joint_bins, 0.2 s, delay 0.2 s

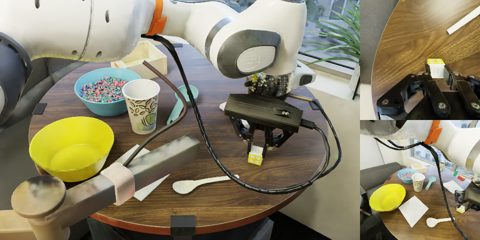R joints -12 39 -10 -71 8 110 -45, 700 -243 33, 0 0 -100, -36 93 0, 29. Camera 145 -543 583, 57 55 -61, 70 -72 0

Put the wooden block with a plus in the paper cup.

131 123 126 133 126 117 138 1
